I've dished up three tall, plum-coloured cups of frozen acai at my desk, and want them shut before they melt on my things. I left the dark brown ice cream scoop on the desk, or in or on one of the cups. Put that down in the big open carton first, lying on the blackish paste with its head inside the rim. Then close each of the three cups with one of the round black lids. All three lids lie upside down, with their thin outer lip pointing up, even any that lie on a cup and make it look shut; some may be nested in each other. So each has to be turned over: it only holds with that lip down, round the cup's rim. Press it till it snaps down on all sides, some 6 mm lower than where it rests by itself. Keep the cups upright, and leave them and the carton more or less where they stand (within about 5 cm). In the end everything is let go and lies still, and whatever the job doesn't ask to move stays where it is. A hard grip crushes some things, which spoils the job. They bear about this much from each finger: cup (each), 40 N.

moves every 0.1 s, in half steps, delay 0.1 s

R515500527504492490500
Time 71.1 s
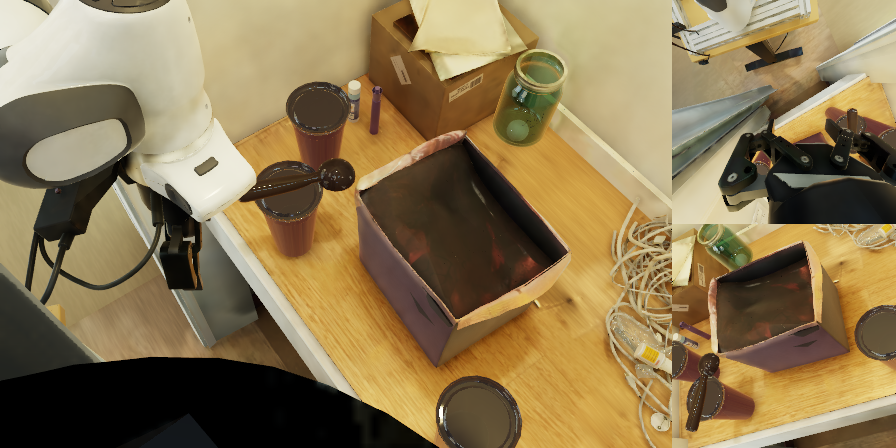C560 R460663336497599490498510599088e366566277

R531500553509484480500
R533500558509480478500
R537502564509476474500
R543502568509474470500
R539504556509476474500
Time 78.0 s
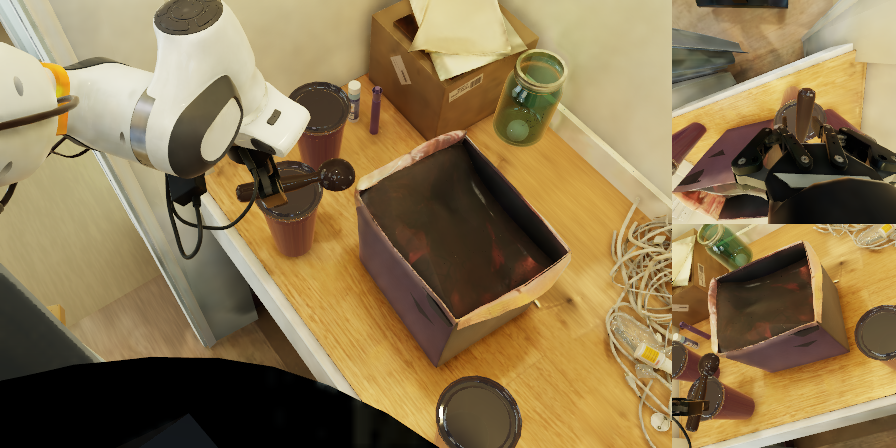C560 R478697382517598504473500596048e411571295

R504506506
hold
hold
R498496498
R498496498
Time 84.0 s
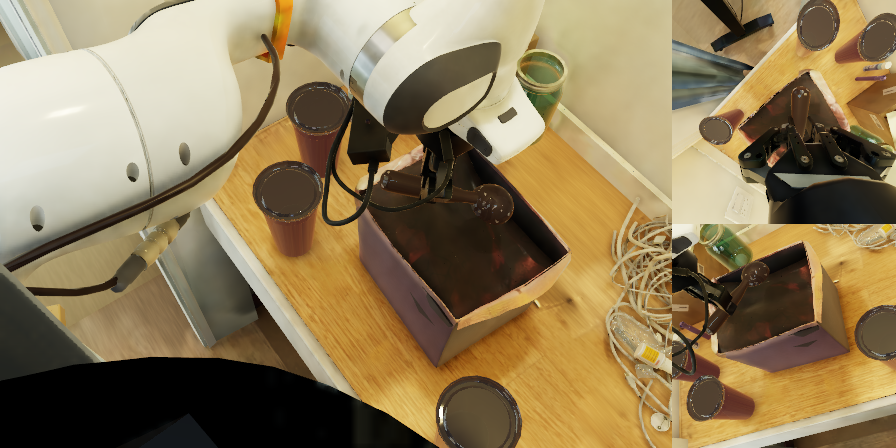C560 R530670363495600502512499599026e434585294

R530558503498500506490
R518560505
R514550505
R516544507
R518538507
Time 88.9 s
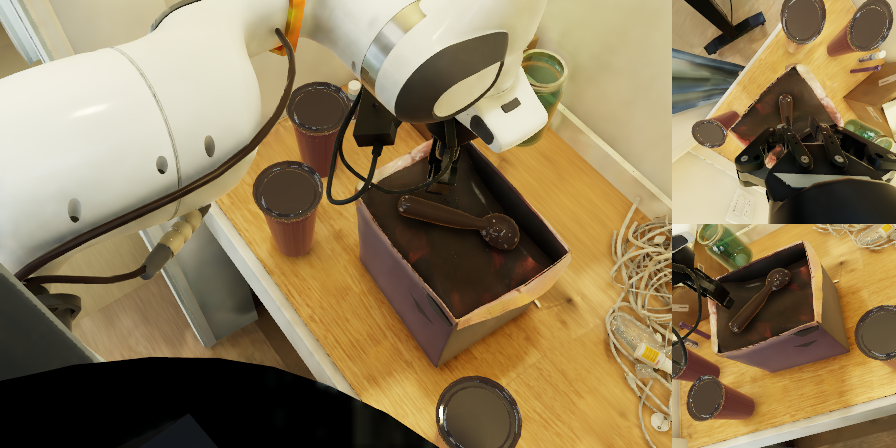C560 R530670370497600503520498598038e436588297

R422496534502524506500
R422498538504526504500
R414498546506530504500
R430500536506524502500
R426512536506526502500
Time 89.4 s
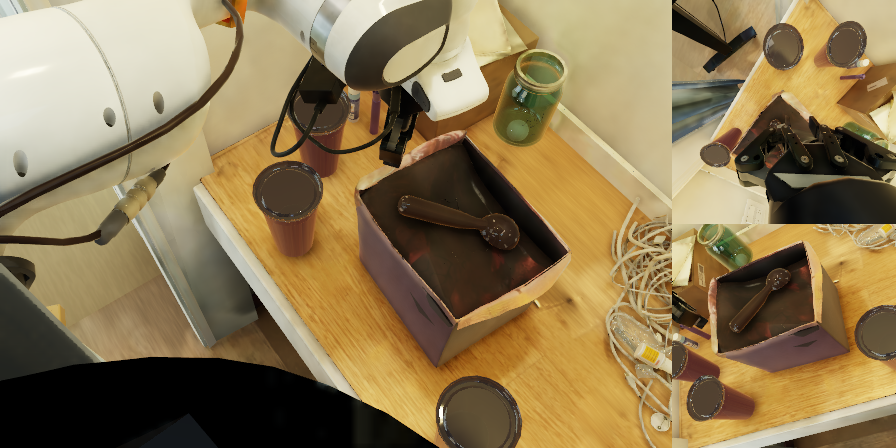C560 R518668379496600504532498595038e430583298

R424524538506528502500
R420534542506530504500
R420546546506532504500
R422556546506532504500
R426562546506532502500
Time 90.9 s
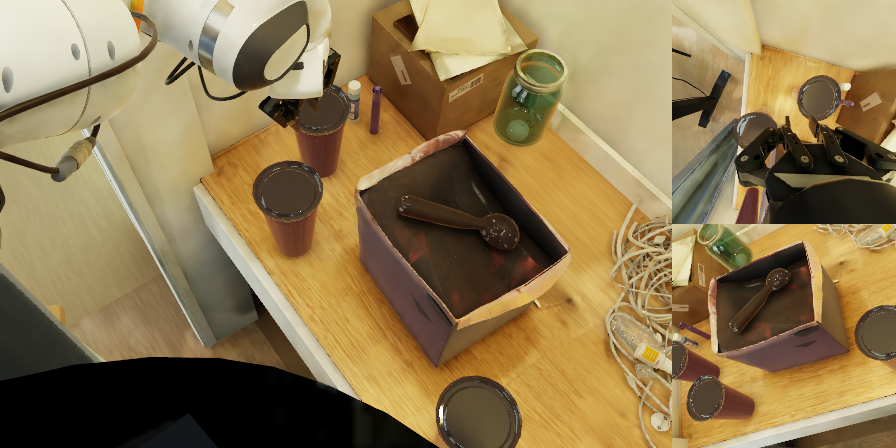C560 R487688408500599513569490572038e422582307

R475538551502524502500
R478536549502520502500
R488538537502514500500
R497540526502510500500
R505540516500508502500
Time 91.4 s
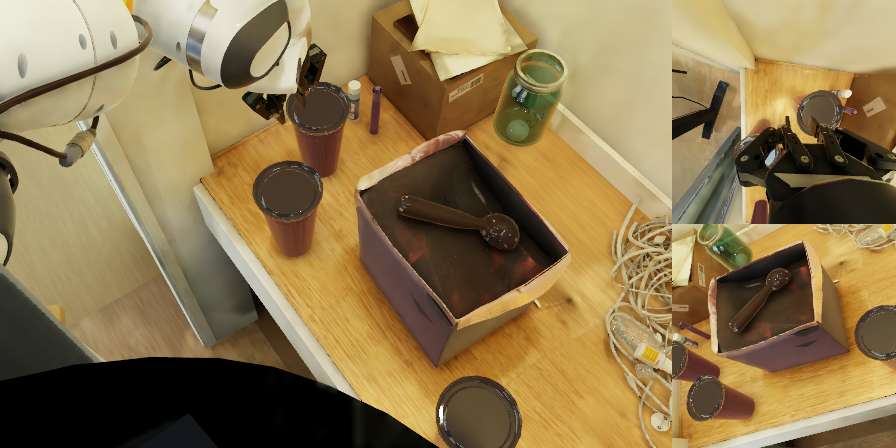C560 R482693415502599514575489565038e422584311

R507532512500508502500
R506530510500508502500
R505526512500506500500
R503524512500506500500
R501526512
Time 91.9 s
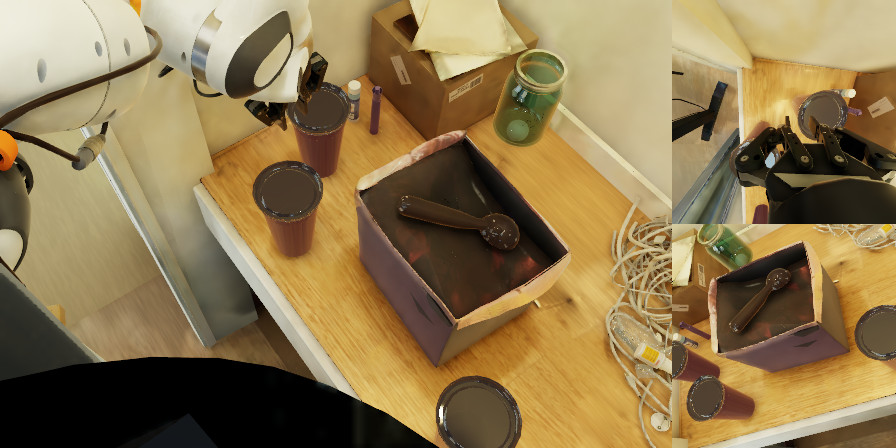C560 R483697415502599514576489564038e424585312

R501528512500506502500
R500526510500506502500
R502522510
R502518510
R502514510
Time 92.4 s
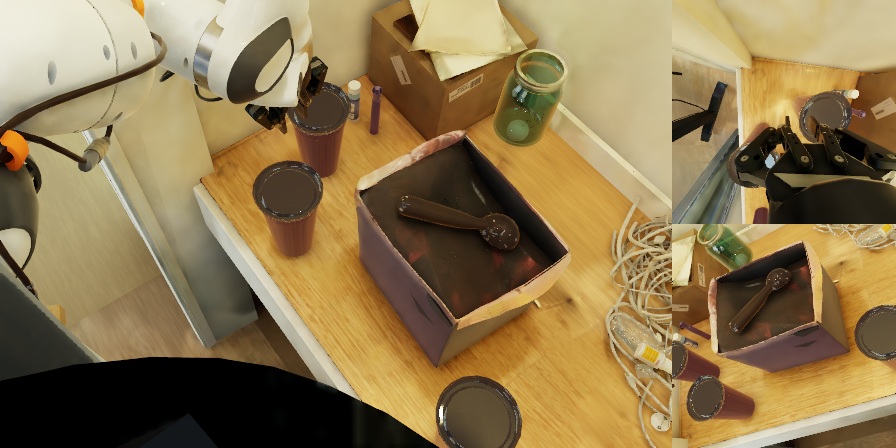C560 R482699416502599514576490564038e424586313

R502512510
R502510510
R502510510
R502510510
R502508508
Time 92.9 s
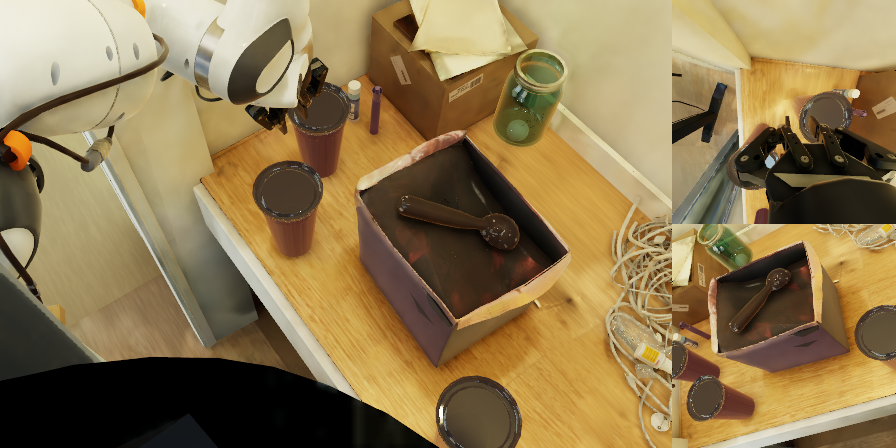C560 R482700416502599514577490563038e425587313

R502504504
hold
hold
hold
hold
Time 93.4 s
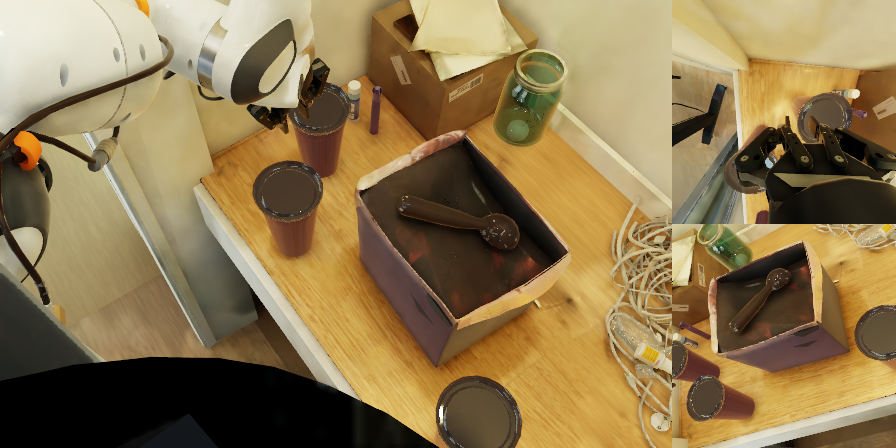C560 R483701417502599514578490562038e425588314

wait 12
R498500498500500500462
R498500498500500500462
R498500498500500500466
R498500498500500500475
R496502498500500500484
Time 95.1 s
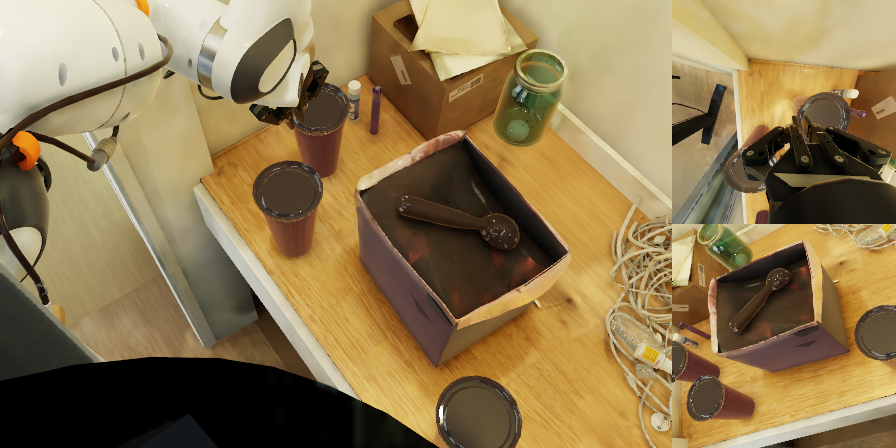C560 R483701417502599514578490562011e425588314

R496504496500500500494
R498502498
R498502498
R498502498
R498502498
R498502498
R498502498
hold
R498486498
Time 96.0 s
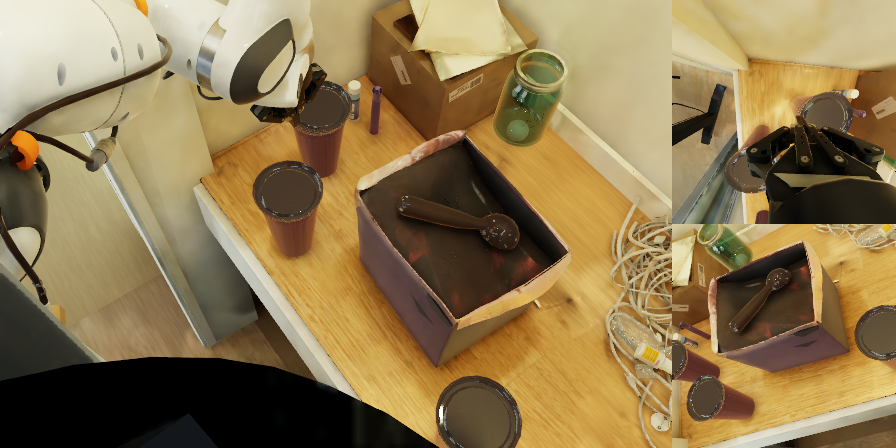C560 R483701417502599514578489562002e425587314

R498472498
R490468491
R479466485
R473472479
R471478479
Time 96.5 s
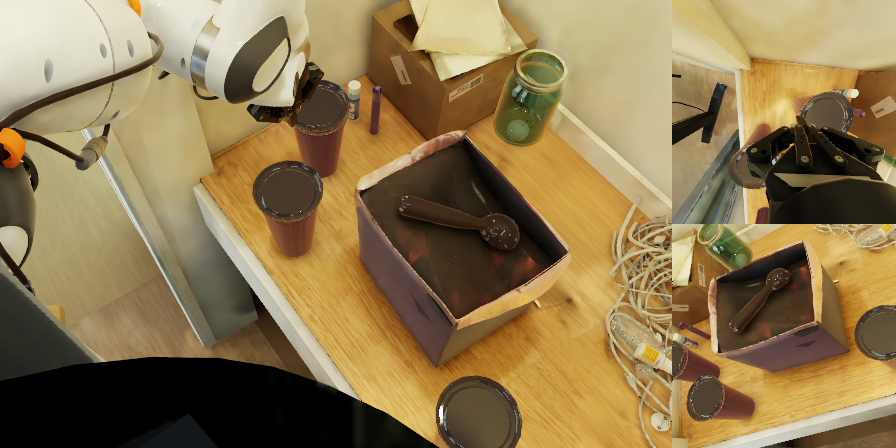C560 R481699416503599514577489563002e424586313

R473484483
R482490491
R490496498
R496496504504502504498
R500498508506502504498
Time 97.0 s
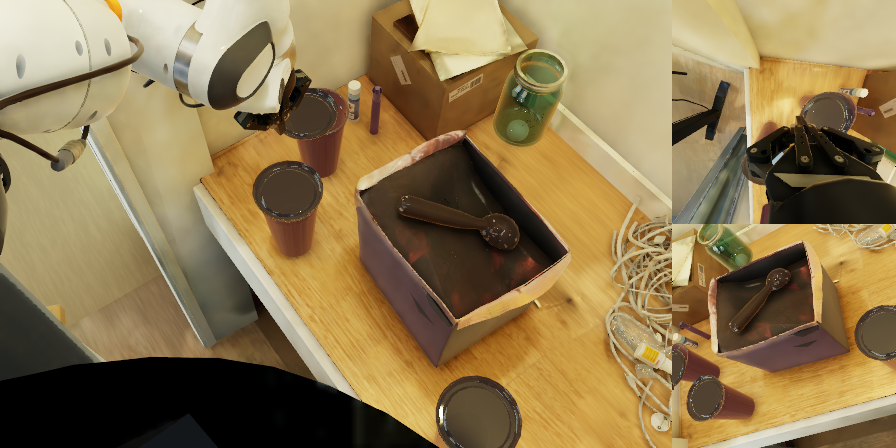C560 R477700412503599512577490563002e421583311

R502500510506502502498
R503500512506502502498
R503498512
R503496512
R502496510
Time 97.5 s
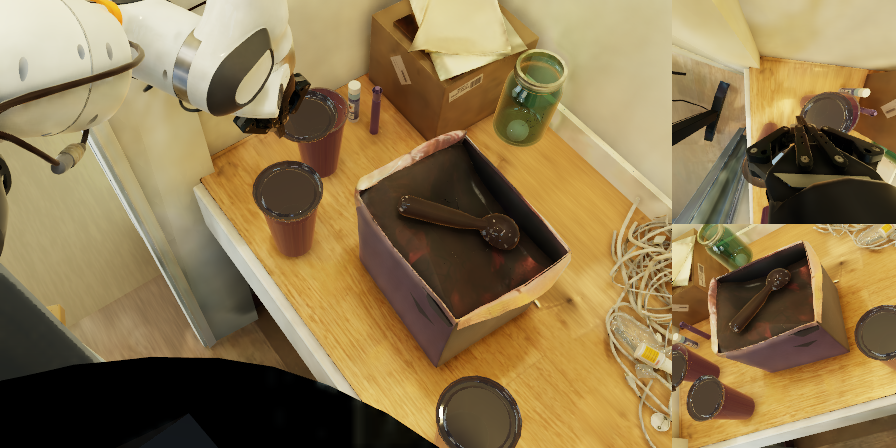C560 R477701412503599513577490563002e421583311

R502496510
R502496510
R500496510
R500496510
R500496510
R502498508
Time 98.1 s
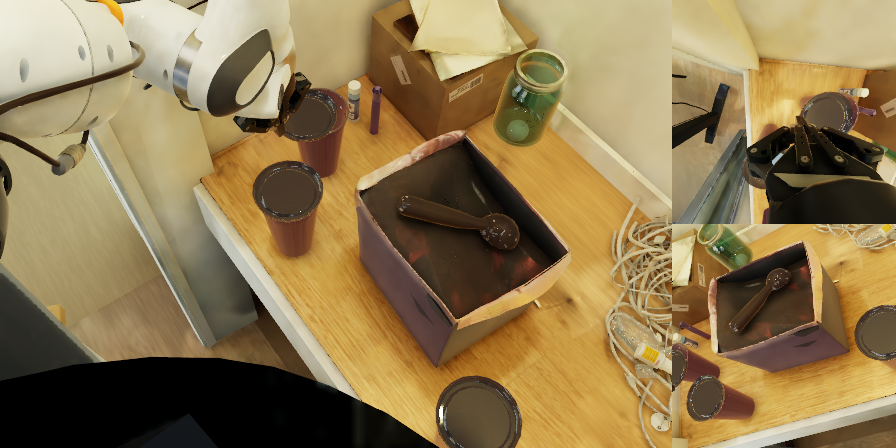C560 R477700412502599514578489562002e421583311

R502498506
R504498504
R504500504
R504500504
hold
hold
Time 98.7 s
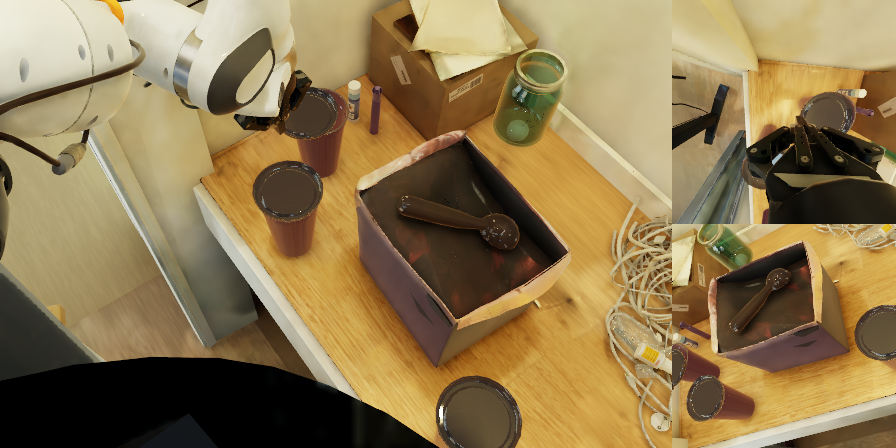C560 R477700413502599515578489562002e421583311

hold
hold
hold
hold
hold
R498500498498500500540
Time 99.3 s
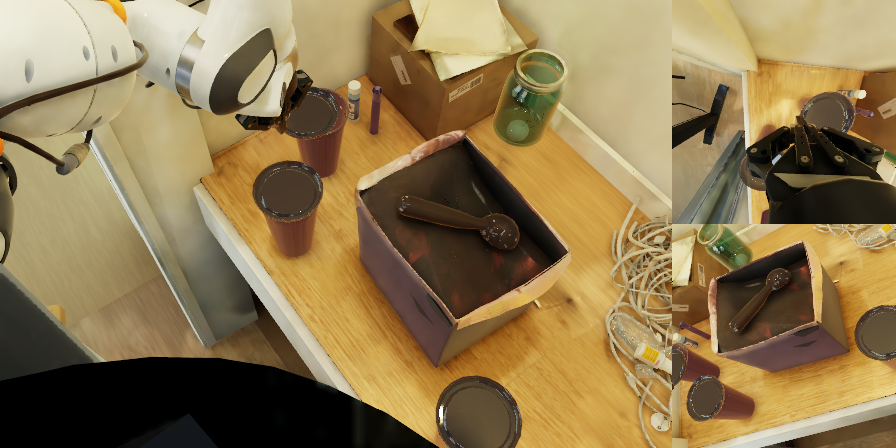C560 R478700413502599515578489562002e422583311

R498500498498500500540
R498500498498500500540
R498500498498500500534
R498500498498500500525
R498500498500500500517
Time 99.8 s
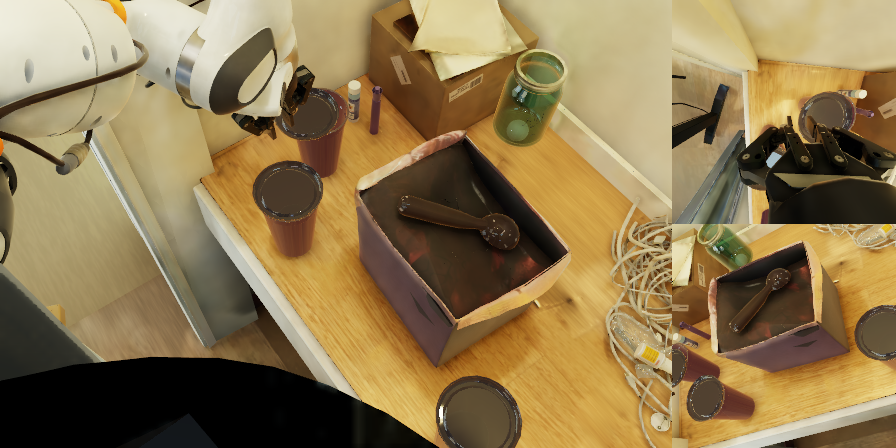C560 R478700413502599515578489562036e422583311

R500500500500500500507
R500500500
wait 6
R498498500516498495500
R498494500532496492500
R498496496543494486500
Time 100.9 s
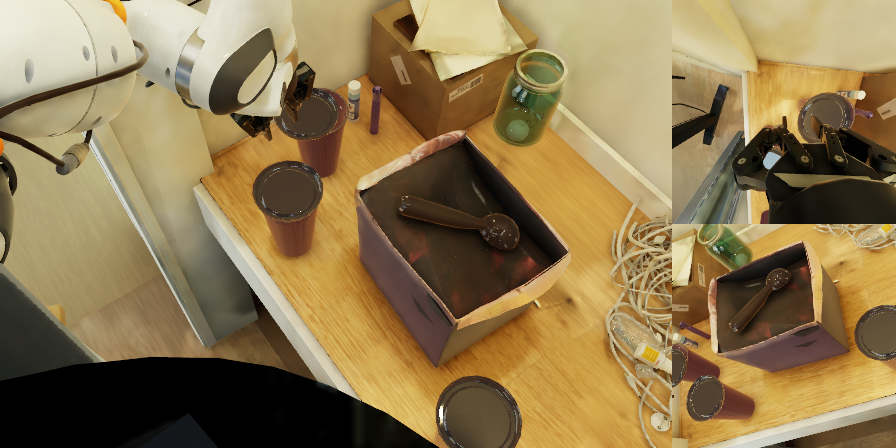C560 R478700414502598518577487562048e422583310

R497496480547494482500
R495498470541496472500
R492498468536498466500
R489500473532500462500
R485500477530500460500
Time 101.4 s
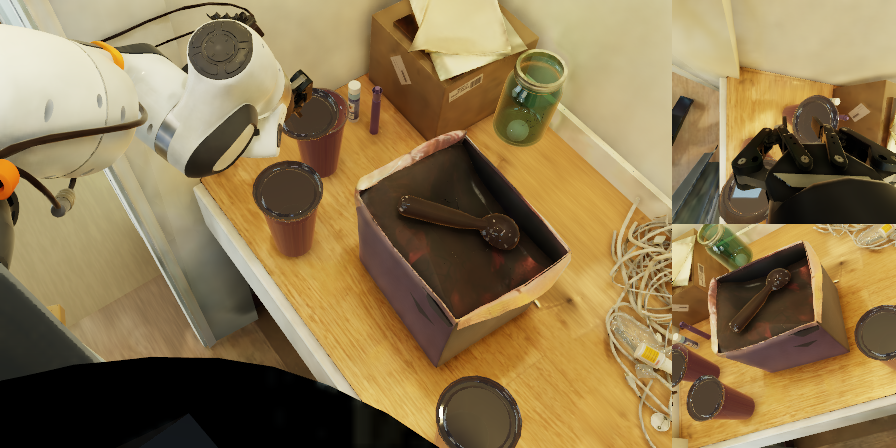C560 R479702416513589544572461557048e423582307

R489502479530500458500
R489502481530500458500
R489502485522500467500
R491504488515500477500
R504498496509500486500
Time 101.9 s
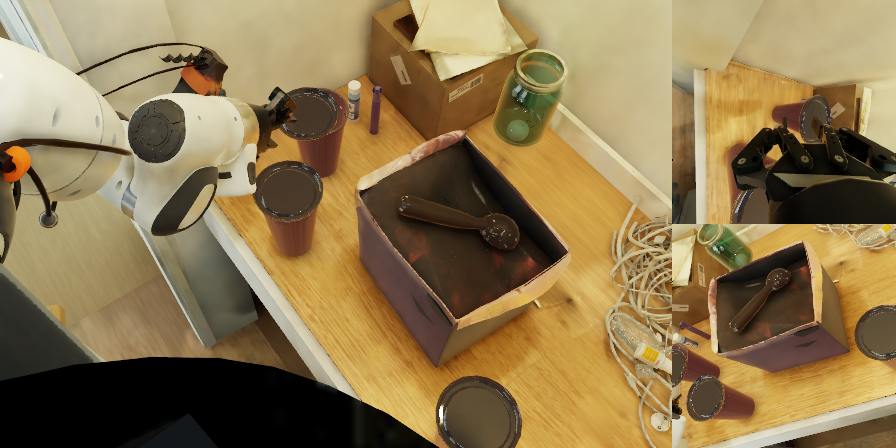C560 R478703415532574559561436548048e422584312

R512492503507500490500
R523490511506500492500
R531490518506500494500
R531492524506500494500
R529496525504500494500
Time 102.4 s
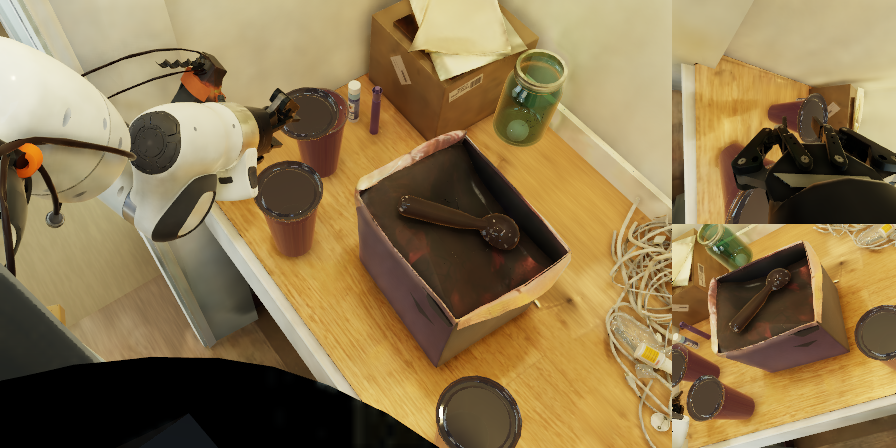C560 R481703416535571561558433546048e423585314

R521492517
R513486511
R508468508
R506454506
R510446507494500506500
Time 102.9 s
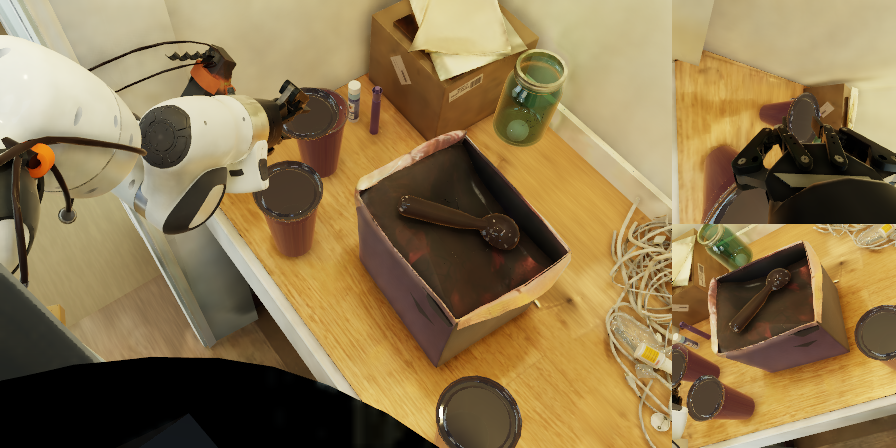C560 R484701419536570562556431545048e423587314

R512438509491500510500
R517438511483502519500
R521444513477504525500
R521456513473504529500
R521466515474506531500
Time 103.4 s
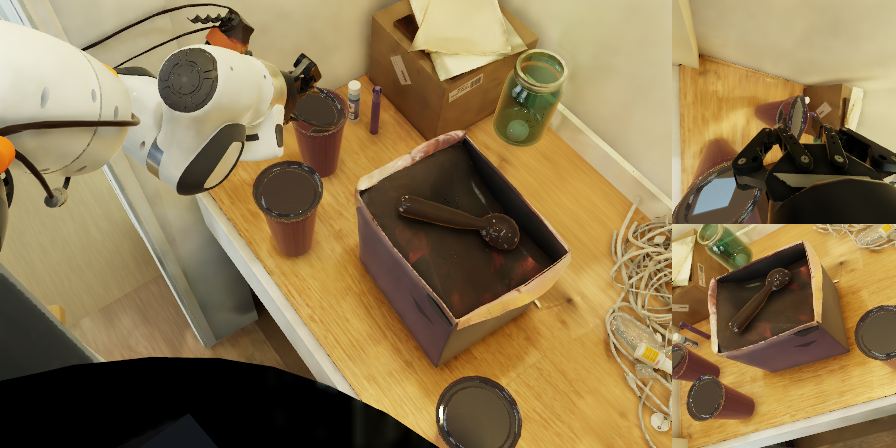C560 R488694422529579554562441552048e421583311

R521478517474506531500
R523486517472506531500
R527494521472506531500
R533502524470508532500
R538512530470508532500
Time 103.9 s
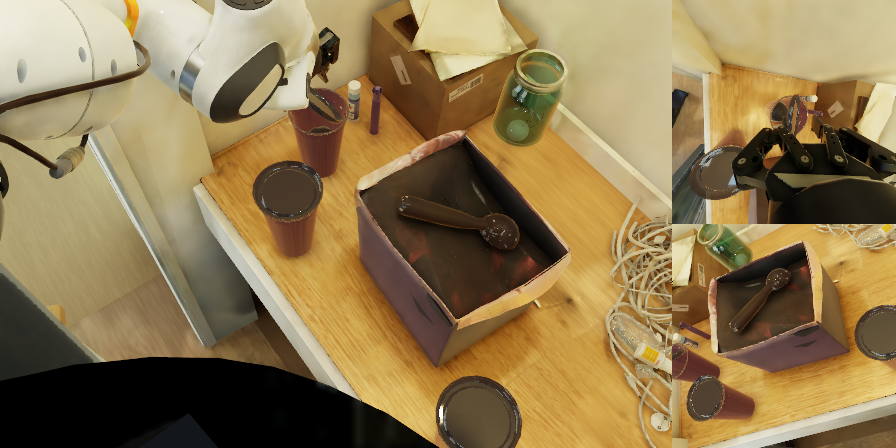C560 R491689423512592536572467561048e422584312

R540520534469506530500
R542524536473506525500
R546528536475506521500
R546532532483506513500
R545534528488506507500
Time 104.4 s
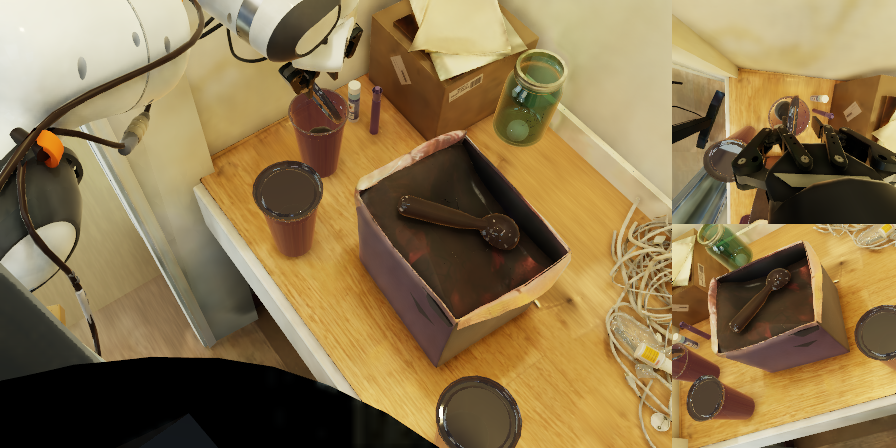C560 R494690427493598520576492564048e429595320

R541530522492506500500
R535522516494506498500
R531514512494506496500
R528510509494504496500
R528508505494504494500
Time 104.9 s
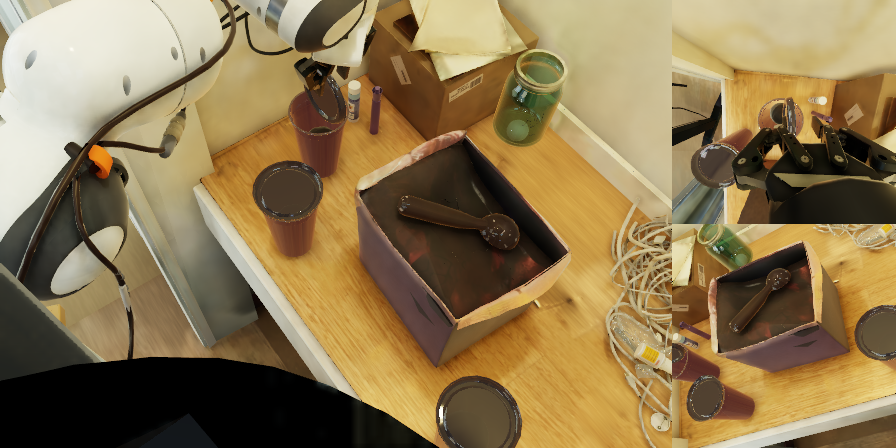C560 R498694431489598518577497564048e433605325

R530508503494506494500
R530510503494506494500
R530510505494506494500
R530510505494504494500
R532508506496504494500
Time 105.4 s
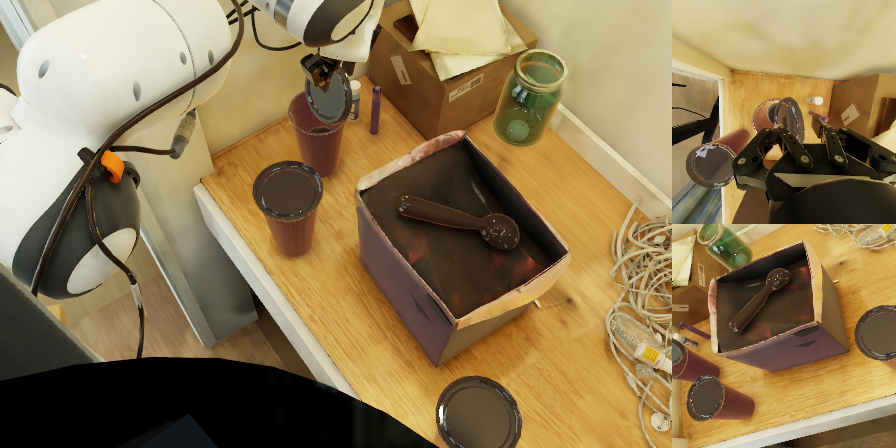C560 R500694433489598517577497564048e434609327

R534508506496506494500
R530508503496506494500
R524508499494504494500
R520508497494504494500
R518508495494504492500
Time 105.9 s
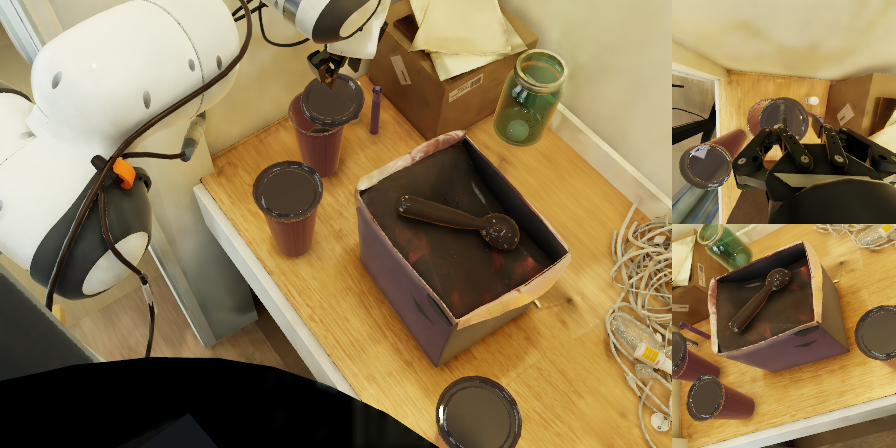C560 R502694435489598518577497564048e435613328

R518508493494504492500
R518508491494504494500
R514506493496504496500
R508504496
R504502498
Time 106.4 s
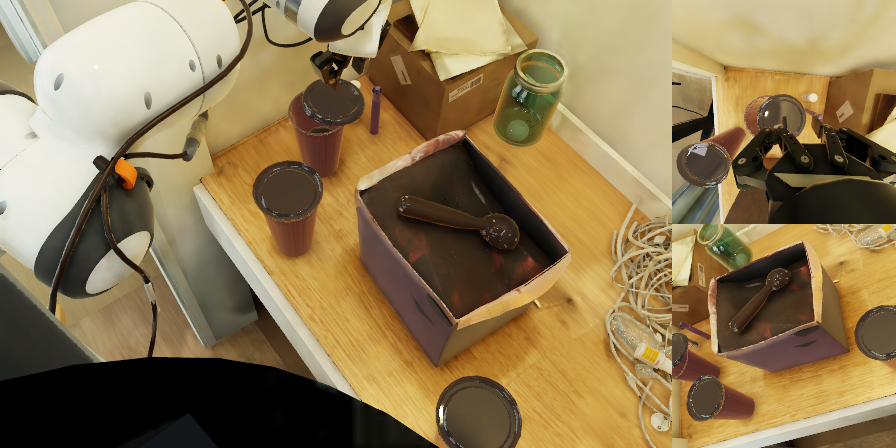C560 R504695434491598516577497563048e435614329

hold
hold
hold
hold
hold
R483502485496500494477
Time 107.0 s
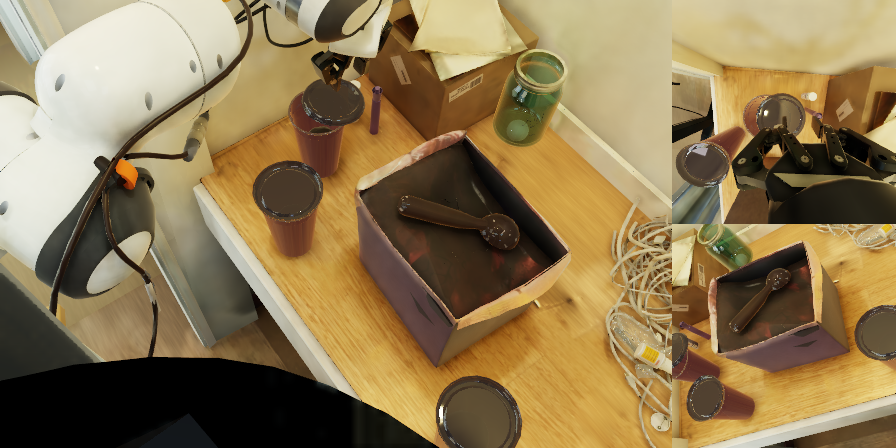C560 R504695434492598516578497563048e435614329

R466502470493502488477
R446502455491502482481
R431498441489502481490
R439492441491500484500
R441490435493500486500
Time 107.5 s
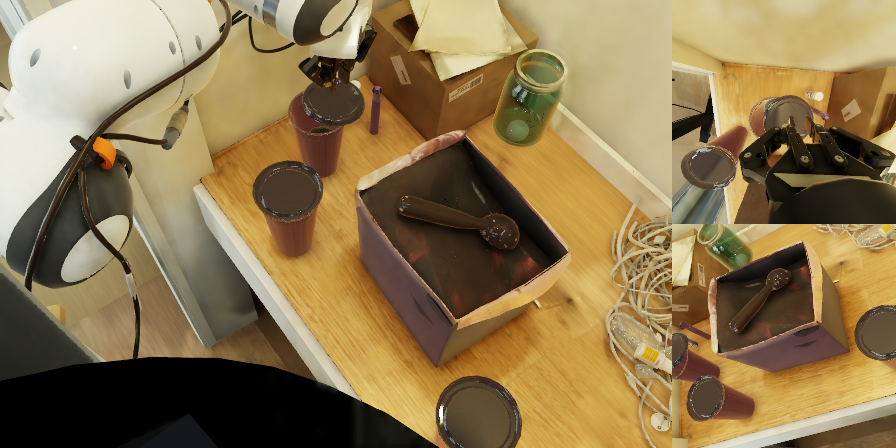C560 R499697432499599511578494562024e431607328

R449492434493502486500
R453494436495502486500
R457496446495500488500
R464500458498500490500
R470504465500500492500
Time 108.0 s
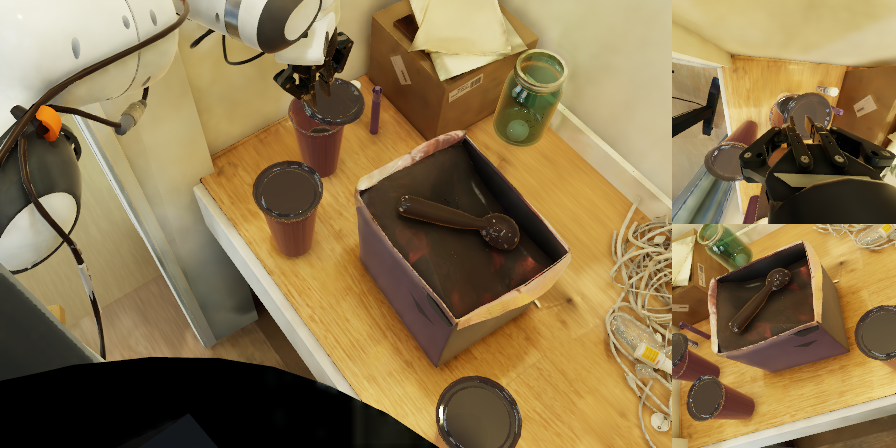C560 R492697425505600506578492562024e426597325

R479504473502500494500
R485508479
R489508483
R489506487
R489508489
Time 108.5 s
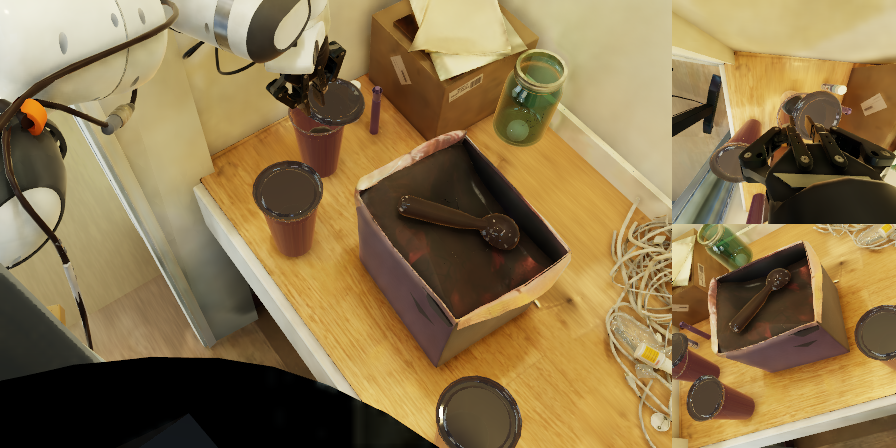C560 R490699423507600505578492562024e424594324

R490510491
R492508492
R492506492
R492502494
R492500494
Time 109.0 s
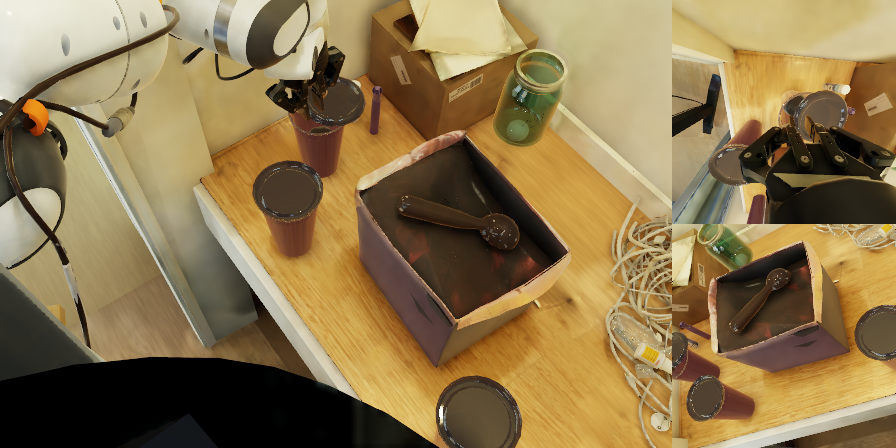C560 R490701422507600504578492562024e424594324

R492500494
R492500494
R492498492
R492498490
R492498492
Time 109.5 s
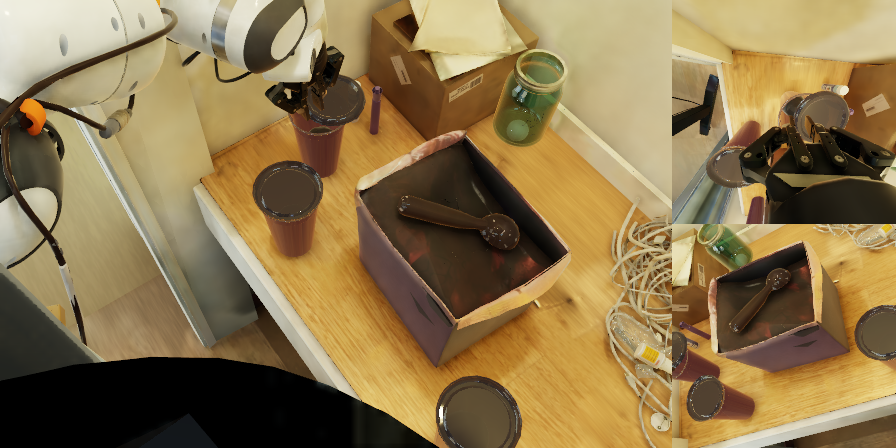C560 R490701422508599506578490562024e424594323

R496498494
hold
hold
R502498502
R502500504
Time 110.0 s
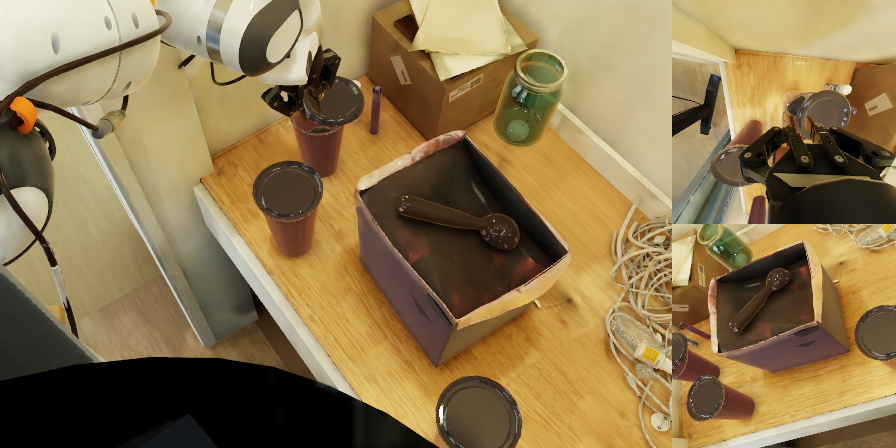C560 R489701421508599506578490562024e423592323

R502500504
R502500504
R502500504
R502500504
R502500504
R502500504
R502500504
R502500504
R502500504
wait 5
R500504500500500500475
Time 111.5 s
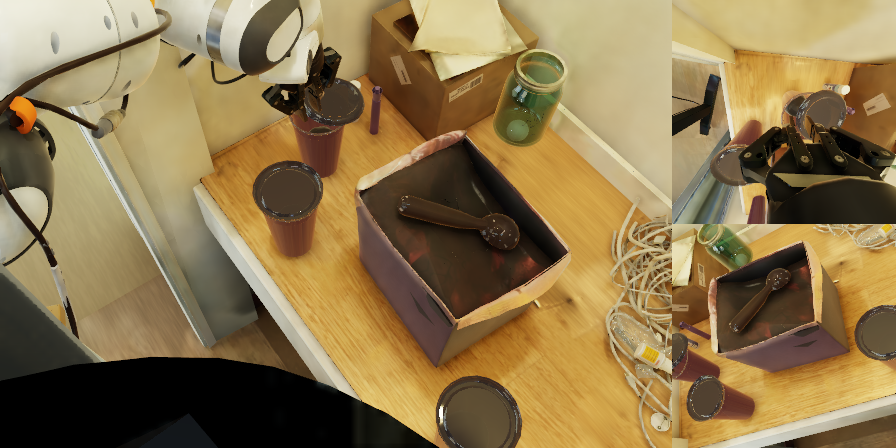C560 R489700421509599506578489562024e423592323

R500504500500500500475
R500504500500500500479
R500502500500500500487
R500502500500500500488
R500502502500500500488
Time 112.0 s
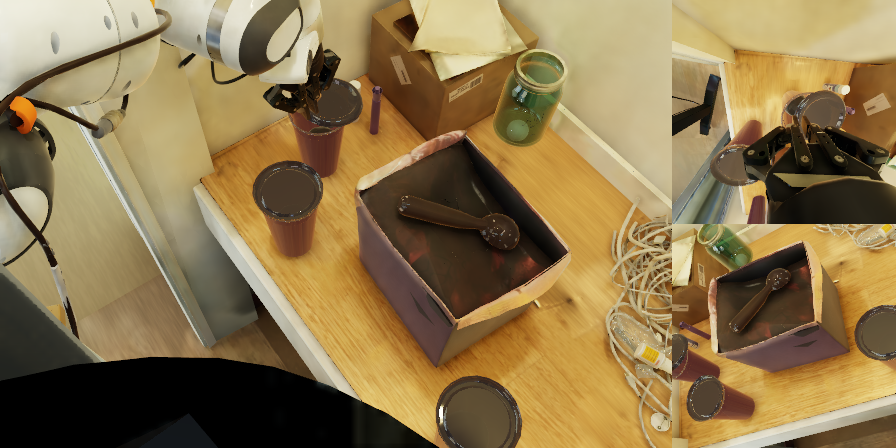C560 R489701421509599506578489562012e423592323

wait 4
R500488500
R498472498
R490470491498500502490
R481472483
R475476477496500504490
R471478471496500506490
R468482468494500506490
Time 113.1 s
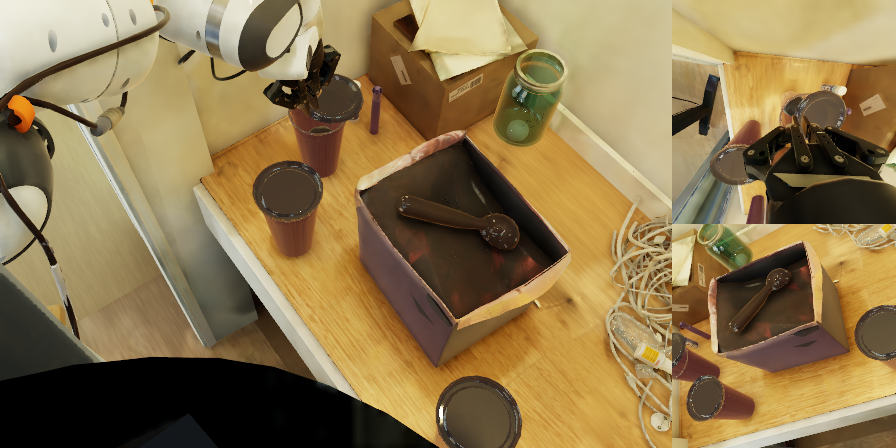C560 R489699422509599507577489562012e423592323

R464484466494500506490
R462484464496500506490
R460484464496500506490
R462482466496500506490
R468482470498502506490
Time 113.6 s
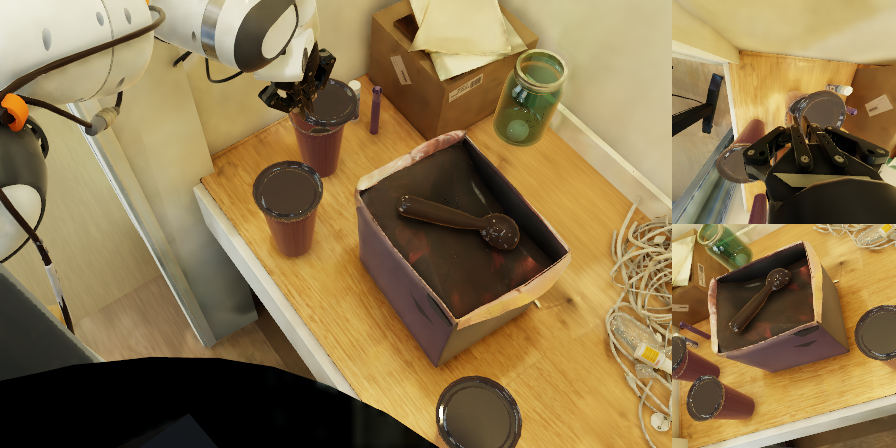C560 R487700420508600505577491563012e422591322

R473480473
R475482475
R477482477
R477482477
R479482479
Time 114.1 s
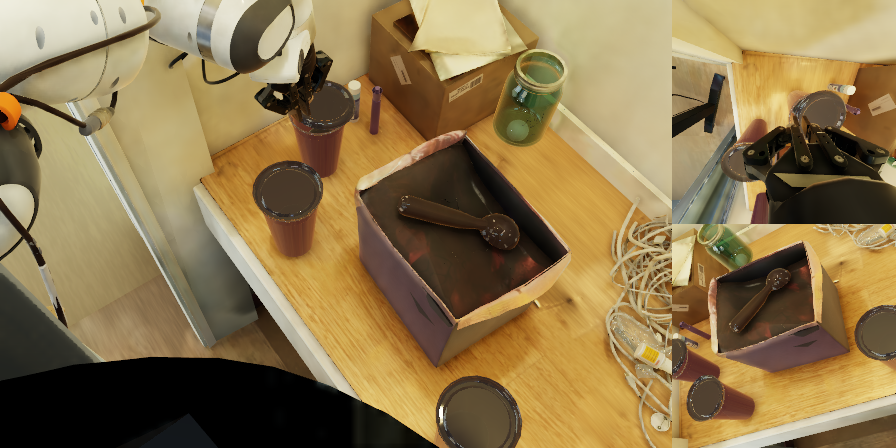C560 R486699419507600504578491562012e421590321

R483486485
R490492491
R496500496
R500504500
R504506504
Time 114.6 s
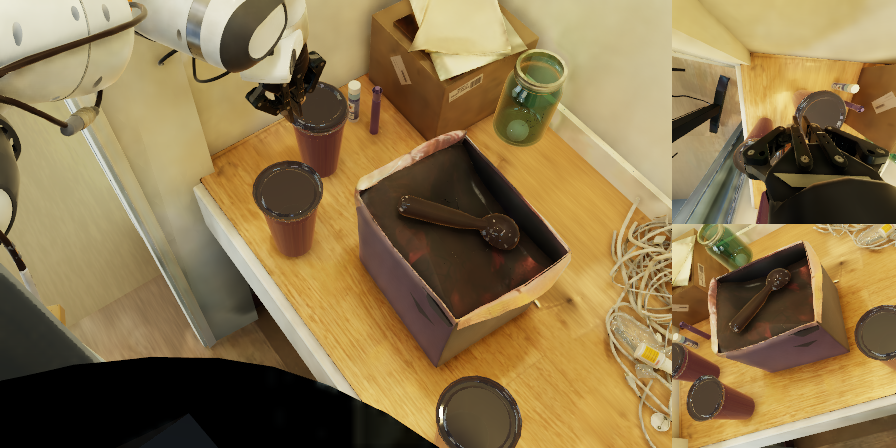C560 R483697416505600504579493562012e419587319

R504504506
R504502506
R504502508
R504502506
R504502506
R504502506
R504502506
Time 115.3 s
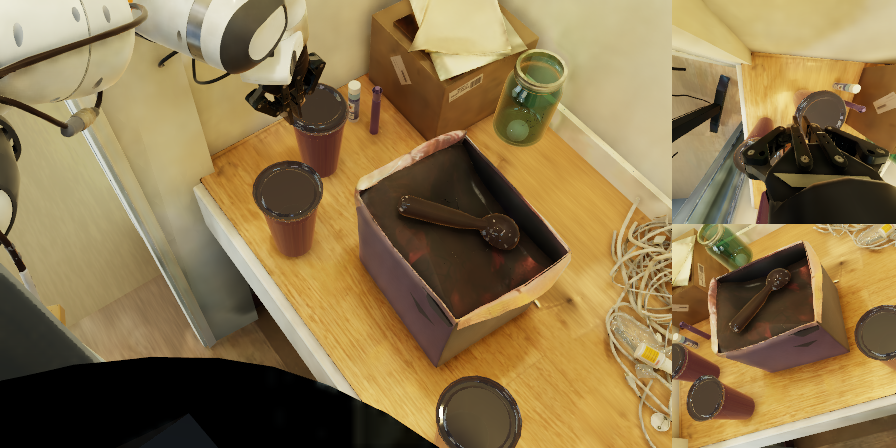C560 R483697416505600504578494562012e420587319

R504502506
R504502506
R504502506
R504502506
R502502506
R502502504
hold
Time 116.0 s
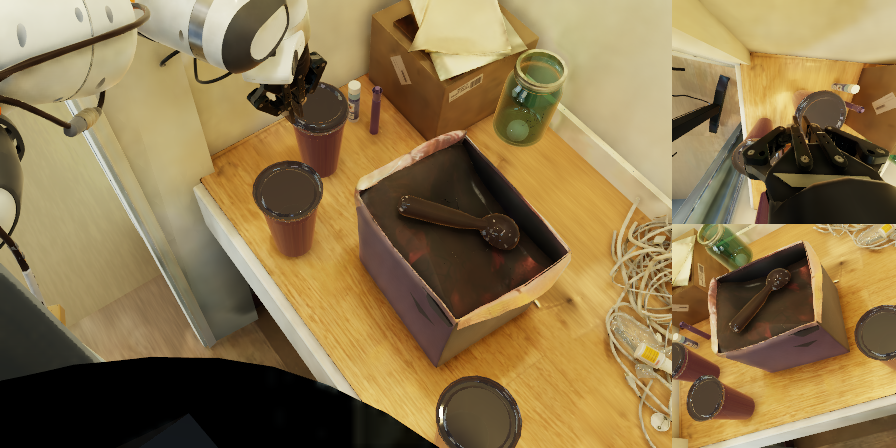C560 R483697417505600504578493562012e420587319

hold
R500504500
R498508498
R498514498
R498516498
R500512500
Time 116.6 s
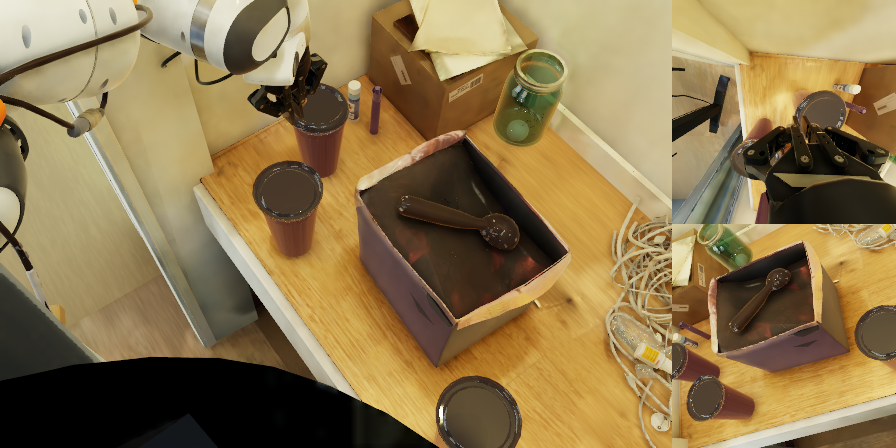C560 R483698417505600504578494562012e420588319

R500508500
R500506500
R500504500
R500504500
R500504500
R500504498
R500504498
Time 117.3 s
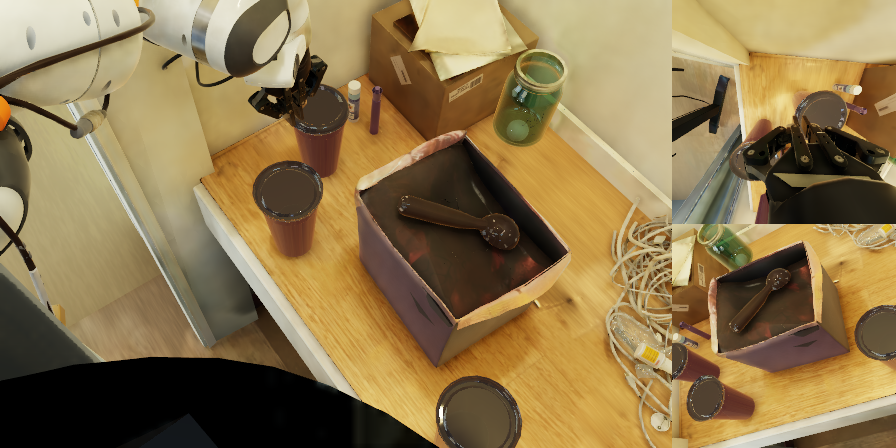C560 R483699417505600504578494562012e421588320

R500502496
R498502496
R498502496
R498500496
R498500494
R498500494
R498500494
R500498494
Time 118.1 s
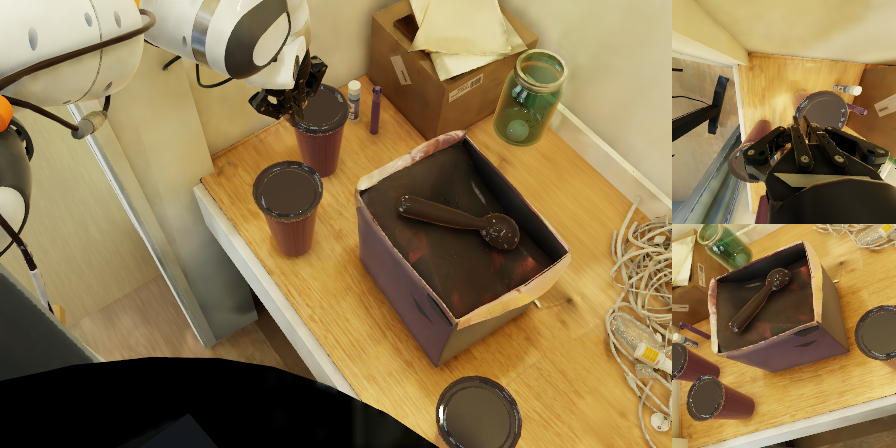C560 R483700417505600505578493562012e421589320

R500498494
R500498494
R500498496
R500498496
R500498496
R500498496
R500498496
R498498496
R498496498
R500496500
hold
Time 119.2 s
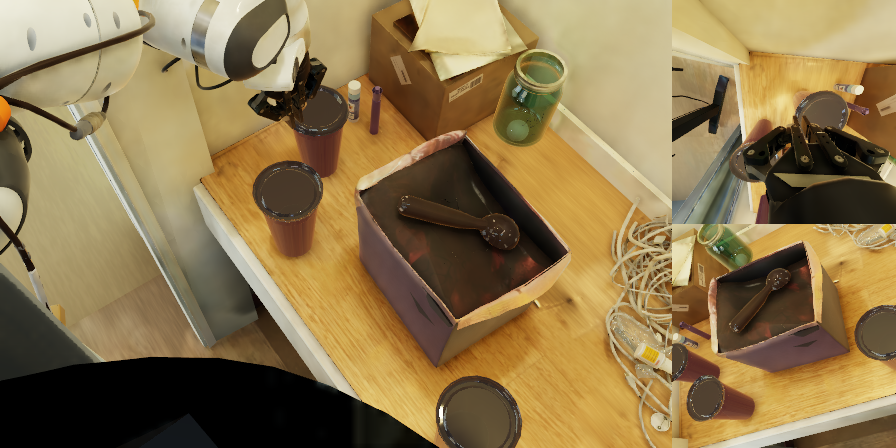C560 R483700417505600504578493562012e421588320

hold
hold
R502498502500500498540
R502498502500500498540
R502498502500500500540
R502498502500500500538
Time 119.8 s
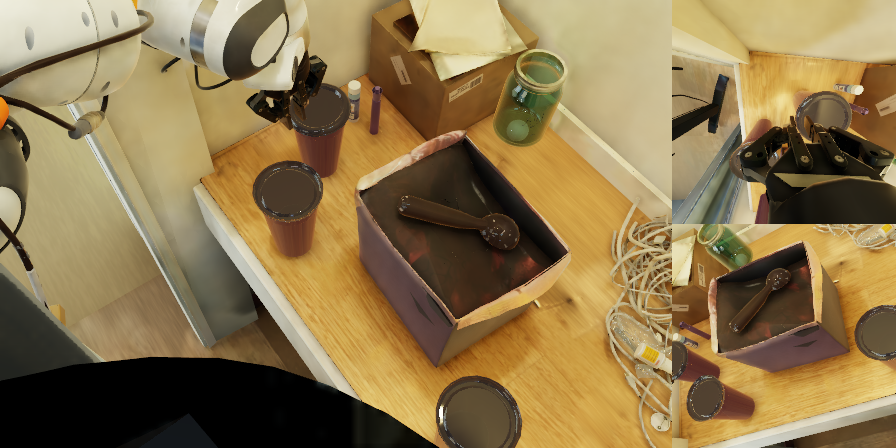C560 R483700417505600504578493562027e420588320

R502500500500500500529
R502500500500500500520
R500500502500500500511
hold
hold
